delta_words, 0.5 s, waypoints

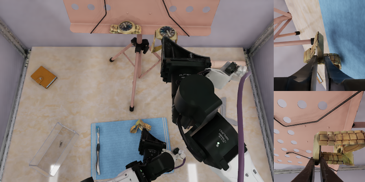R 73 413 295, 7 5 100, 1 100 -5, 11. L 32 873 175, 16 51 85, -14 86 -49, 11. Camera 929, 0 92 38, 100 1 0

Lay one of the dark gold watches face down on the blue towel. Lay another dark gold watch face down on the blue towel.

R right 0 close 11 L right 41 down 19 tipaway 4 ccw 1 tipright 2 close 11
